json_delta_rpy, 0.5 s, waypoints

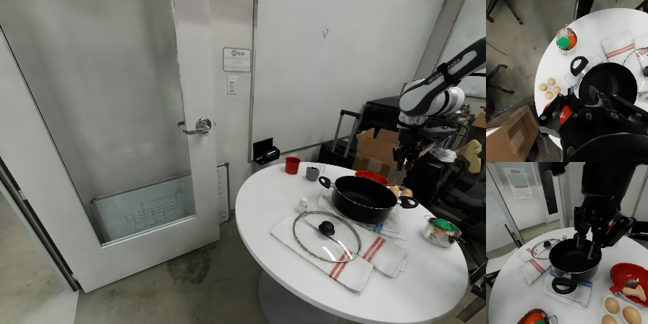R 516 -234 218, -24 10 -97, 32 95 2, 40. Camera 344 731 605, 71 -53 -47, -59 -81 3

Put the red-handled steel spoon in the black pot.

{"arm": {"position": {"x": 59.4, "y": -94.9, "z": -91.9}, "rotation": {"roll": -0.5, "pitch": 1.4, "yaw": -3.3}}}
